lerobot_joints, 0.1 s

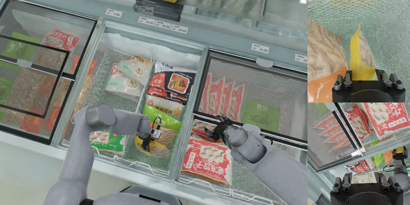R joints -89 -44 50 128 -84 25 -3, 443 -153 241, 43 29 -85, -83 49 -26, 56. L joints -6 -79 114 -56 -57 8 26, 388 78 -258, -14 -20 -97, -98 14 11, 55. Camera 101 -14 1254, 34 9 -94, 25 -97 0
{"right_j1.pos": -89.2, "right_j2.pos": -44.4, "right_j3.pos": 49.9, "right_j4.pos": 127.6, "right_j5.pos": -84.1, "right_j6.pos": 24.6, "right_j7.pos": -2.8, "right_grip.pos": 62, "left_j1.pos": -5.8, "left_j2.pos": -78.9, "left_j3.pos": 114.2, "left_j4.pos": -56.0, "left_j5.pos": -56.7, "left_j6.pos": 8.4, "left_j7.pos": 25.8, "left_grip.pos": 61}

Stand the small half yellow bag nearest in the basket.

{"right_j1.pos": -89.2, "right_j2.pos": -44.6, "right_j3.pos": 49.7, "right_j4.pos": 127.6, "right_j5.pos": -84.1, "right_j6.pos": 24.4, "right_j7.pos": -2.8, "right_grip.pos": 62, "left_j1.pos": -5.2, "left_j2.pos": -78.9, "left_j3.pos": 114.3, "left_j4.pos": -55.9, "left_j5.pos": -56.5, "left_j6.pos": 8.6, "left_j7.pos": 24.9, "left_grip.pos": 26}
